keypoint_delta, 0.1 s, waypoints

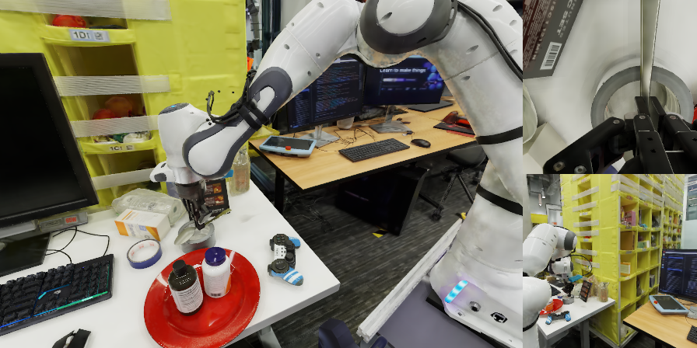R -180 472 540, 3 100 2, 71 -1 -70, 8. Camera 533, 0 49 87, 100 0 0

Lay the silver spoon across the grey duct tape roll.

R500501500491500510510500490
